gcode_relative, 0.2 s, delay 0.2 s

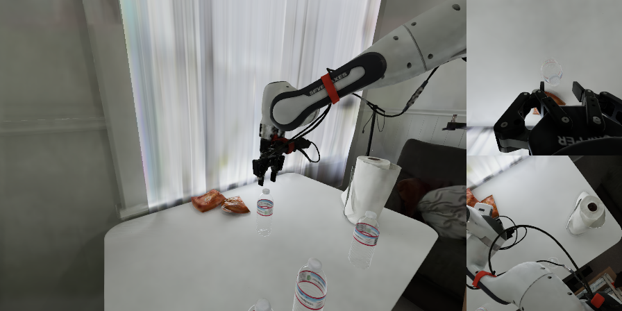R 619 146 233, 3 0 -100, 3 100 0, 58. Camera 172 626 533, 77 -56 -30, -58 -81 1

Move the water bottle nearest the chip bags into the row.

G91 G1 X0.0 Y-0.1 Z-0.4 A0.0 B0.0 C-0.1 S58.4
